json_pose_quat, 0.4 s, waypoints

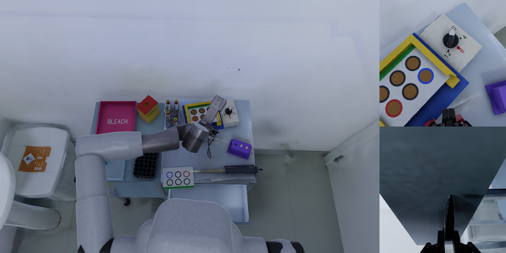R 79 -73 -92, 82 58 -2, -2 -1 -100, 11. L 478 -85 106, 48 -31 -82, -54 -84 0, 0. Camera 30 -1 1134, 40 1 -92, 2 -100 0
{"right": {"position": [0.079, -0.073, -0.092], "rotation": [0.623, -0.632, 0.330, -0.320], "gripper": 0.011}, "left": {"position": [0.478, -0.085, 0.106], "rotation": [0.084, 0.915, -0.270, 0.288], "gripper": 0.000}}

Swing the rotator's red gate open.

{"right": {"gripper": 0.000}, "left": {"position": [0.418, -0.064, 0.105], "rotation": [0.087, 0.915, -0.274, 0.285]}}
